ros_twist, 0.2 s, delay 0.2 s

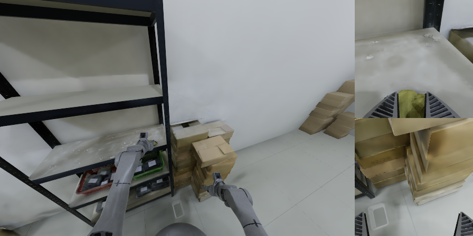R 435 -225 -219, 48 0 -88, -1 -100 0, 119. L 665 245 31, 83 2 -56, 2 -100 -1, 34. Base. Camera 58 25 635, 85 0 -53, 0 -100 0

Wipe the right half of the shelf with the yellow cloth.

right_twist: {linear: {x: 0.000, y: 0.000, z: 0.000}, angular: {x: 0.00, y: 0.00, z: 0.00}}
right_gripper: {position: 0.119}
left_twist: {linear: {x: 0.024, y: -0.045, z: 0.000}, angular: {x: 0.00, y: 0.00, z: 0.00}}
left_gripper: {position: 0.036}
cmd_vel: {linear: {x: 0.000, y: 0.000}, angular: {z: 0.00}}
